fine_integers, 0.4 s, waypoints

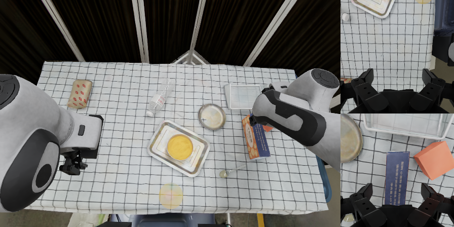R 500 -379 131, 0 -1 -100, 15 -99 1, 85. L 331 241 304, 0 0 -100, -100 0 0, 85. Camera 226 23 843, 39 -3 -92, 3 -100 4
50048,-37863,13115,31234,2400,-83,8485,33070,24106,30440,-22160,22268,1,8498

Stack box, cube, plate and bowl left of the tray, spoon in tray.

49791,-38002,8651,31388,1272,-12,8495,33067,24105,30437,-22160,22269,3,8500
